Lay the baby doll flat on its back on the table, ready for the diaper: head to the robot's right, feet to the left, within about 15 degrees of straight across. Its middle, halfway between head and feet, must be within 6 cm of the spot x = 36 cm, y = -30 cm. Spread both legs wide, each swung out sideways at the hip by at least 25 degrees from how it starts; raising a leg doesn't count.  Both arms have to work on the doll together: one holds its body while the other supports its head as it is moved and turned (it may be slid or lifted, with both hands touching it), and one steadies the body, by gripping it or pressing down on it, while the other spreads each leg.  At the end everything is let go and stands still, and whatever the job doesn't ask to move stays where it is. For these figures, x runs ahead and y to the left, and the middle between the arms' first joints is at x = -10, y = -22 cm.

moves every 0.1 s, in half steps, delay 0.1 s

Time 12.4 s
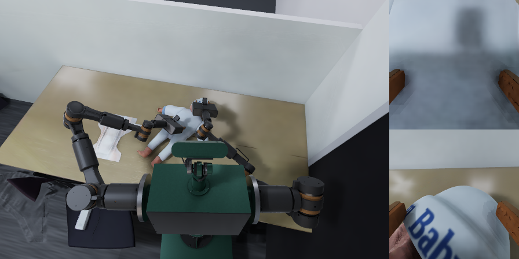C561 R506755445492548588598518500072e560755331 L472761408547576545573496431072e368673369

R520500490496504499500 L511504495500506500500
R520500490496504499500 L511504495500506500500
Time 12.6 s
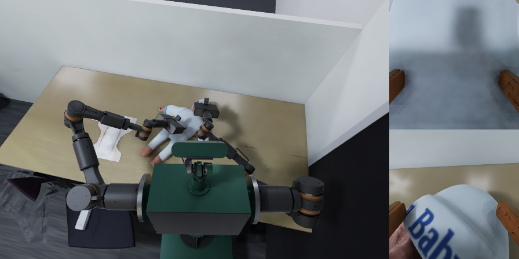C561 R509755443494549587598518497072e560755330 L473761407548576544571496429072e369673370

R524502488494508501500 L513504492497508500500
R525502486494508501500 L512504494497508500500
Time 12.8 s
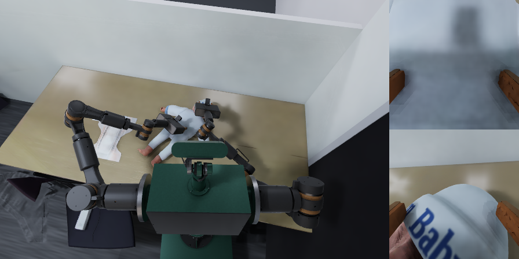C561 R511755442496551586598518494072e560755330 L474761407549576542569496428072e369672370

R525502486493506500500 L514504495500508500500
R521500488494506501500 L512504494500506500500
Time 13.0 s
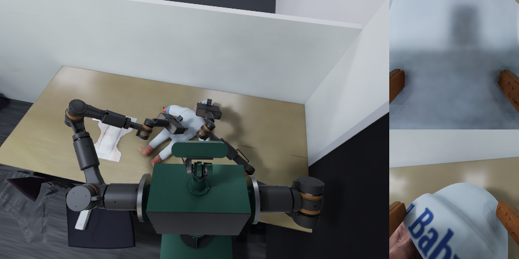C561 R513755440498553585598518491072e559756329 L476761407550576541566496425072e370671370

R521500488496506499500 L512504494497506500500
R522502486493506500500 L515504493497508500500
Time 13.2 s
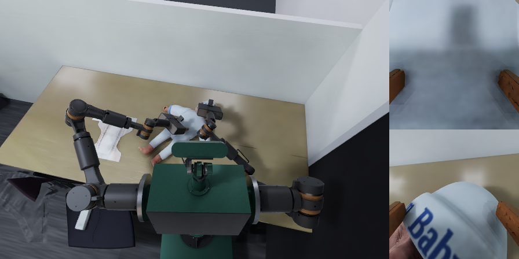C561 R516755439500555584598518488072e559756329 L477761406551576540565496424072e371671370

R525500486494506501500 L514502495499508502500
R525500486494508501500 L514504495500508500500
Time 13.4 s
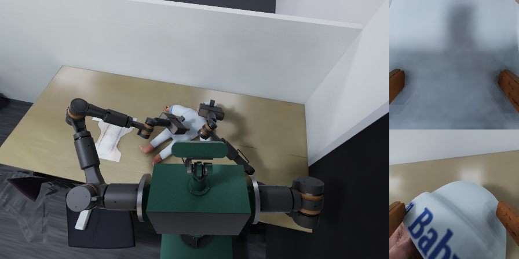C561 R518755438502557582597518486072e559756329 L479761406552577538562496422072e373670370

R518502488494506501500 L511504495500506500500
R518502488494506501500 L512504494499506502500
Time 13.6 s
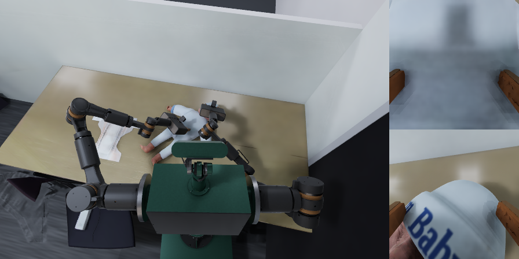C561 R521755436504558581597518483072e559756328 L480761406553576536560496420072e374669371

R525502486494506501500 L515504493497508500500
R526500484494506501500 L515504496497508500500
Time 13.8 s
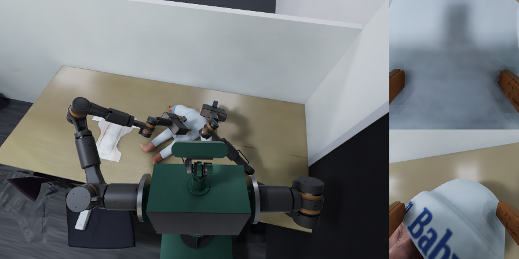C561 R523755435505560580596518480072e559756328 L482761405554577535558496419072e375668371

R525500486494508501500 L515504496500508500500
R518502488494506501500 L511502495500506500500
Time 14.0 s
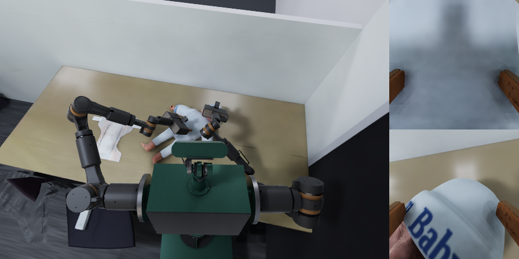C561 R525755433507562578596518477072e559757328 L483761405555577533555496417072e377666371

R519502487494506501500 L511504495499506502500
R525500486494506501500 L514504495499508502500
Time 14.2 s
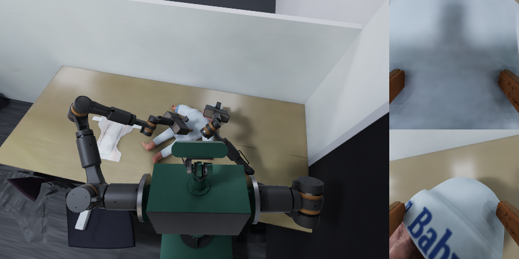C561 R527756432509563577595518475072e559757327 L485761405556577531553496415072e378666371

R525500486494506501500 L516504495500508500500
R523500485494508501500 L516504495500508500500
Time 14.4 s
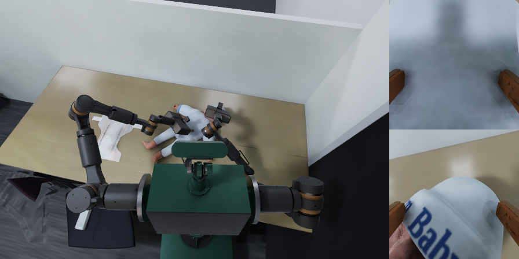C561 R530756430510565575594518472072e559757327 L486761404557577530550496414072e380664371

R518502488494506501500 L511504495497506500500
R518502488494506501500 L511504495499508502500
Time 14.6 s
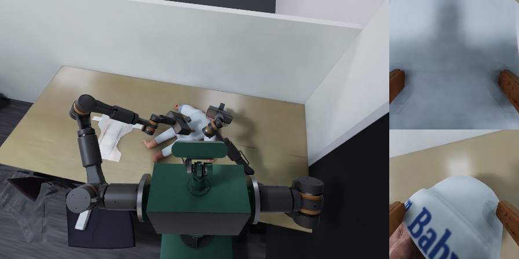C561 R532756429512566574593518469072e558757327 L488761404558577528548496412072e382663371

R523500485493508503500 L514502495499508502500
R525500483493508503500 L516502495499508502500
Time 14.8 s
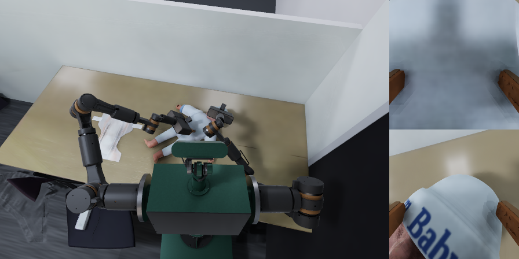C561 R534756427513568572592518466072e558757327 L489761404558577526545496411072e385661371

R523500485494506501500 L515504496500508500500
R518502488496504502500 L511504495500506500500
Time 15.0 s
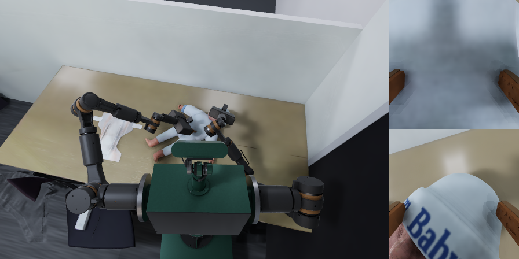C561 R537756426515570570591518463072e558757327 L491761403559577524543496410072e387660371

R518502488496506502500 L511504495499506502500
R523502485494508501500 L515504496499508502500
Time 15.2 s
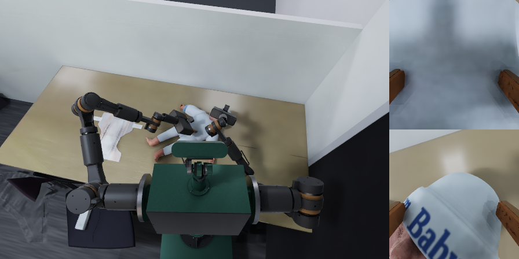C561 R539756424515571569590518461072e558757327 L492761403559577523540496409072e389659371

R525502483493508503500 L517504497499508502500
R525502483493506503500 L515504496500508500500
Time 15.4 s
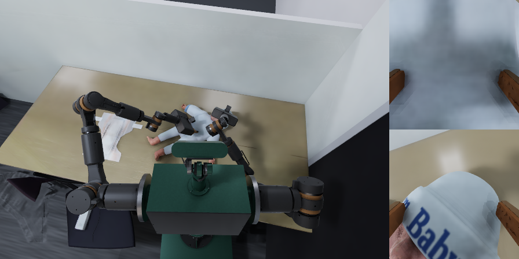C561 R541756423517573567589518458072e558757327 L494761403560577521538496407072e393657370

R518500488496504502500 L511502495500506500500
R517500487496506502500 L514504495497506500500e528486495
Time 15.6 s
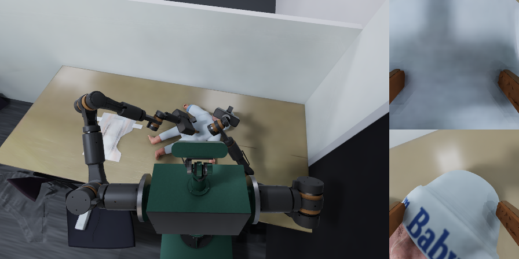C561 R543756421517574565588518456072e558757327 L496761403560577519535496406072e395655370

R522502484493508503500 L515504496499508502500
R525502483493508503500 L515504496499508502500
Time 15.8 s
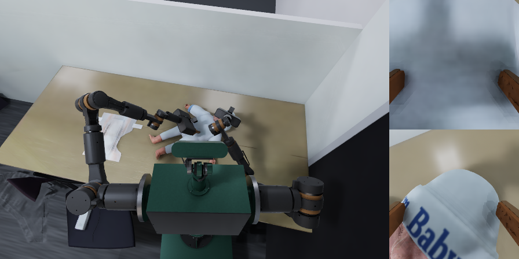C561 R545756420519575563587518453072e558757327 L497761402561577517533496406072e398654369

R525502483495506504500 L516504495499508502500
R517502487496504502500 L512504497500506500500
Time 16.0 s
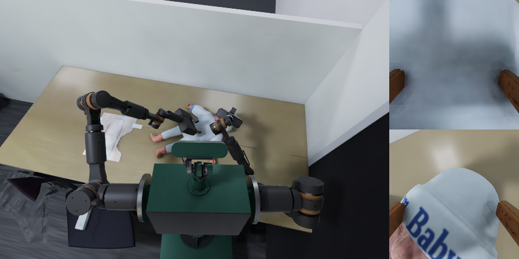C561 R548756418519577561585518450072e558757327 L499761402561578515529496405072e401653369

R517502487496506502500 L512504497500506500500
R522502484493508503500 L515504496499508502500e537488493
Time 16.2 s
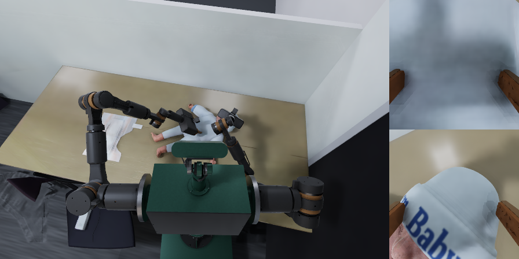C561 R550756417520578560584518449072e558757327 L501761402562577514527496404072e404652368

R523502482493508503500 L517502497499508502500e543486489
R523500482495506504500 L518504496499508502500
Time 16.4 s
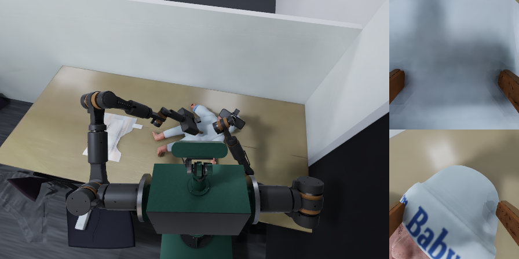C561 R552756415520579557582518446072e558757327 L502761402562578512524496403072e407651368

R517502487496504502500 L512504497499506502500
R518502488496506502500 L512504497500506500500
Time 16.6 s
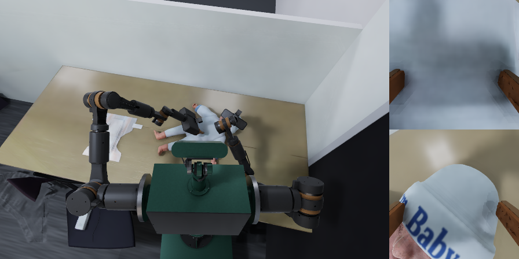C561 R554756413521581556580518444072e558757327 L504761402562578510522495402072e411650367

R522502484495508504500 L515504496500508500500
R523502482495508504500 L518504496499510502500
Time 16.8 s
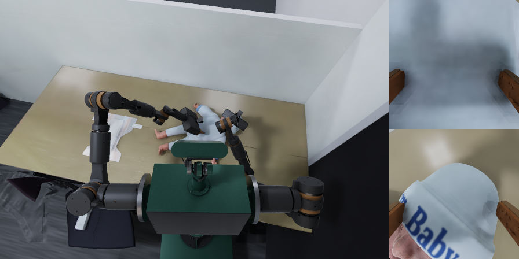C561 R556756412521582554579518441072e558757327 L506761402562578509519496402072e413650366

R523502482493508503500 L518504496499508502500
R517502487496504502500 L512502497500506500500
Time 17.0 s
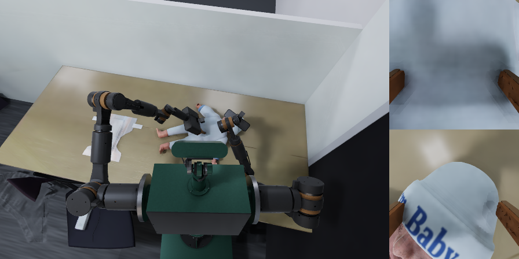C561 R558756410522583552577518439072e558757327 L508761401563578506516495401072e416650366

R515500489496504502500 L511504495500506500500
R518502486495506504500 L512504497499506502500
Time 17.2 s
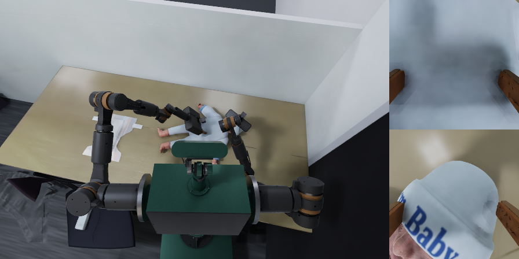C561 R560756409522584550576518437072e558757327 L509761401563578505513496401072e418650365

R517502487495506504500 L514504495499506502500
R514502488496504502500 L512504497499506502500
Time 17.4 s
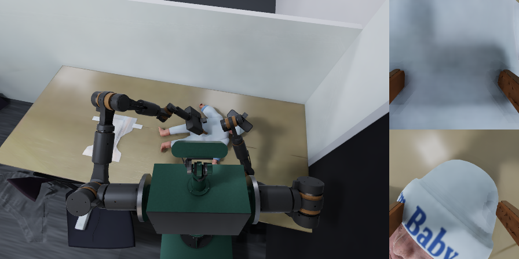C561 R561756407521585548574518435072e558757328 L511761401563578504511496401072e420651365

R514502488496504502500 L512502497500506500500
R513502489 L511504495
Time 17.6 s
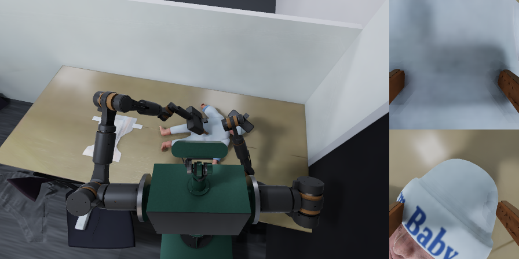C561 R563756406522586547572518433072e559757328 L512761401563578502509496400072e422651365

R510500493499504502500 L508504496499504502500
R510502493 L507502497
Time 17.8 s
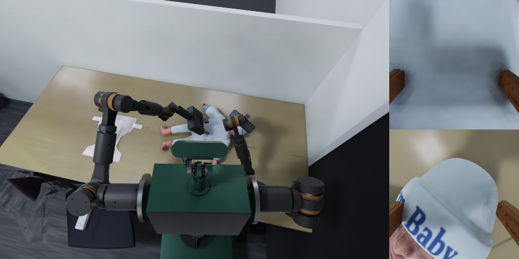C561 R564756405522586546571518432072e559757328 L513761401563578501507496400072e423651364

R510502493496502502500 L507502497500504500500
R509502491 L507504497
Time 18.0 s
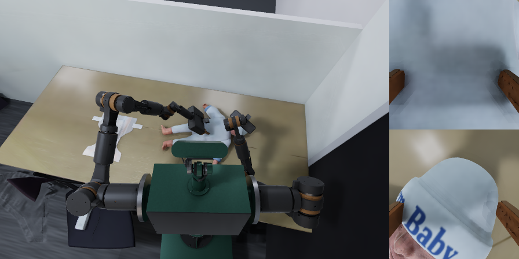C561 R565756404521586545571519432072e559757328 L514761401562578501506496400072e424651364

R507502493499502502500 L507504497499504502500
R507502493499504502500 L505502496
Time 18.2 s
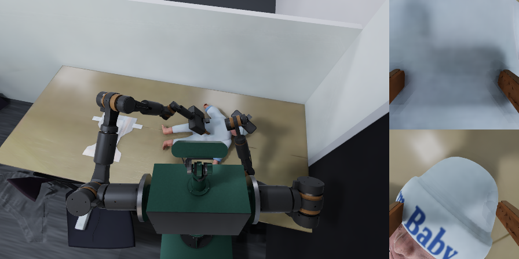C561 R566756404521587545570518431072e559757328 L515761400563578500505496400072e425652364

R507502493 L504504498
R506502495497502500500 L505504496500502500500
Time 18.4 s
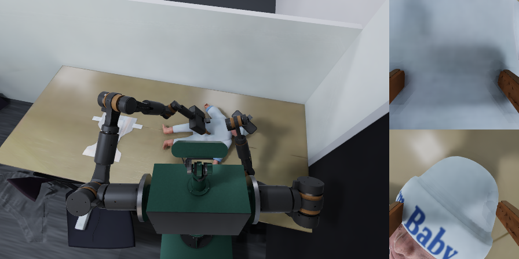C561 R566756403521587544569519430072e559757328 L515761400562578499504496400072e426652364

R506502495 L504502498
R505500496 L502502497
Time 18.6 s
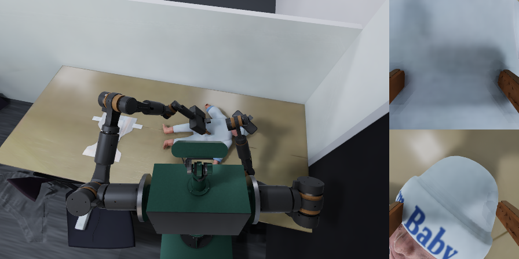C561 R567756403521588543568519429072e559757328 L516761400562578499503496400072e427652364

R505502496497500500500 L502504497498502499500
R506502495 L504504498
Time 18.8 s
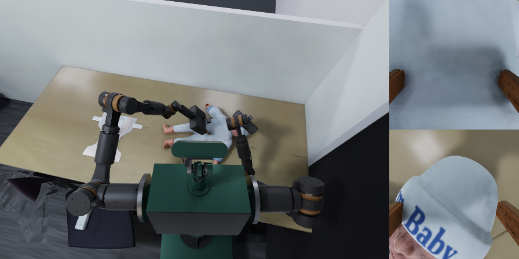C561 R567756402521588543568518429072e559757328 L516761400562578498503496400072e427652364

R506502495499502502500 L504504498499502502500
R505502496 L502502497
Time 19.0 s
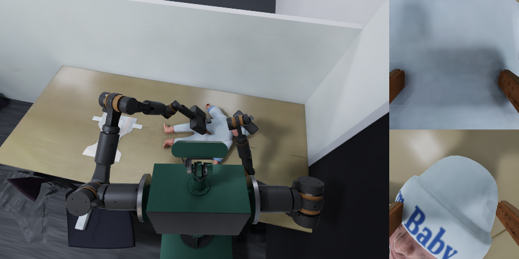C561 R568756402521588543568518429072e559757328 L517761400563578498502496400072e427653364

R505502496 L502502497
R505502494497502500500 L504504495500502500500
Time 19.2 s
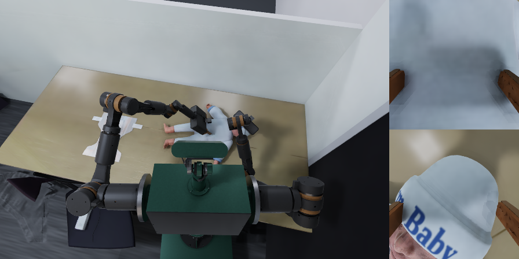C561 R568756402521588543567519429072e559757328 L517761400562578498501496400072e428653364

R505502494 L505504496
R505502496 L504502498499502502500
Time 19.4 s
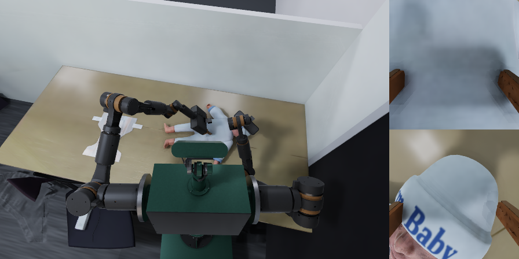C561 R569756401521588542567518428072e559757328 L517761400562578497501496400072e428653363

R505502496499502502500 L502504497
R502502497
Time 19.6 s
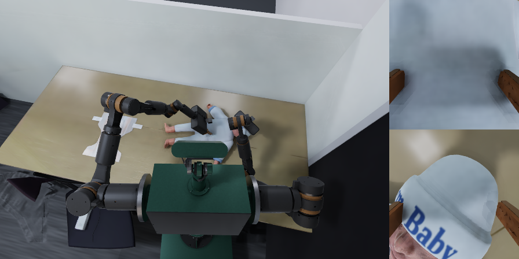C561 R569757401521589541566518427072e559757328 L518761400562578497500496400072e429653363

hold
hold
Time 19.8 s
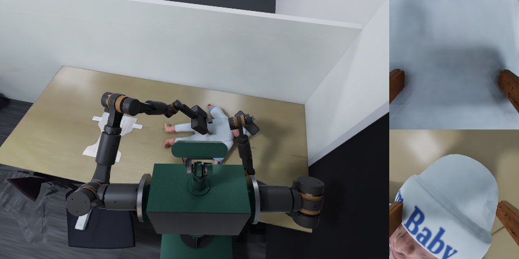C561 R569757401521589541566519427072e559757328 L518761400562578497500496400072e429653363

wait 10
R498490499498496499500 L492494497
R494478501497494498500 L485484497499500504500
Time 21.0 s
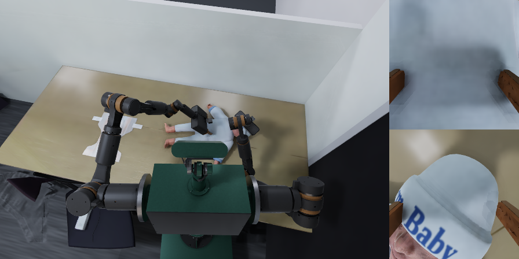C561 R569756401521589541566518427072e559757329 L518761400562578497500496400072e429653363

R492474501498494496500 L481478499500500507500
R492472501500494497500 L482478502500500507500
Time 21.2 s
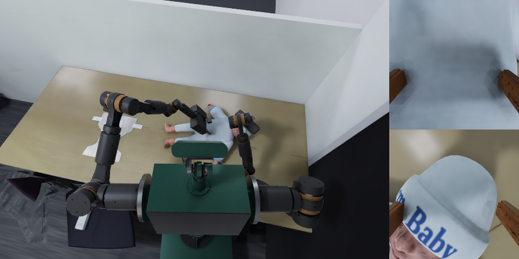C561 R569755400521589540568516428072e559755331 L516759399560580496500495400072e429651362

R494484501 L492486501
R489488502498496499500 L487492501502498504460
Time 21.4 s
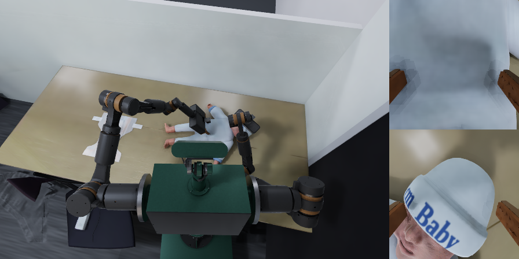C561 R568752400521589540569515429072e559754332 L514758399558581496500495400072e430648360

R482484502498494499500 L476492500501498506460
R478480504500494497500 L473490500501500506460
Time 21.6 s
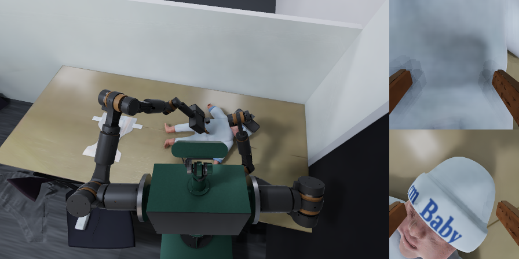C561 R567751400521590539570514430072e558753333 L513757398557582496500495400058e430647359

R479482502500494497500 L474490501501500506460
R486488502 L484492501500500503460
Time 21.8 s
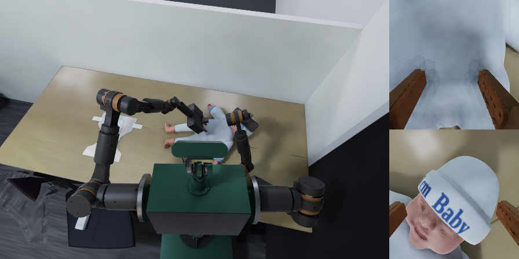C561 R565749401521589540572514432072e557752334 L510756398555583496500495400035e430645358

R484492501498496499500 L483496500500500503471
R477492501498494499500 L474498498501498506482
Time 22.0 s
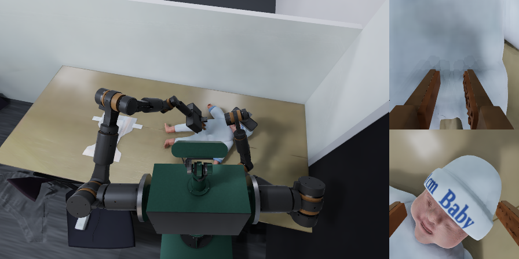C561 R563748401521589540573513433072e556751335 L508756398554584496501495400012e430643358

R472490502498494499500 L470496501500498507494
R472492502498494496500 L473494500501500506500
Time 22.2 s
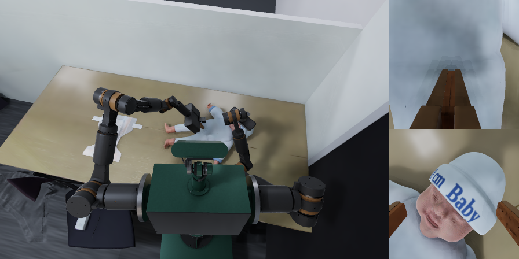C561 R561747401520590539574512434072e555749335 L505756398552585497501495400000e429642357

R483494503 L484496501
R482496502498496499500 L483500500499500504500
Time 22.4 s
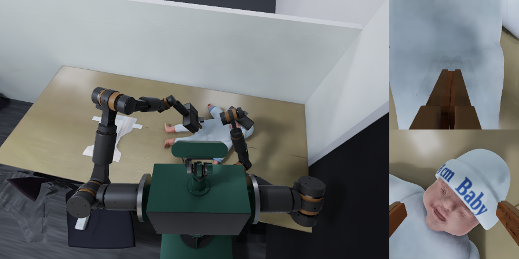C561 R558746401521590539576511436072e554748335 L503755398551586497501496400000e429640356

R474498501498494499500 L474502498
R472498502498494499500 L470500501501498506500
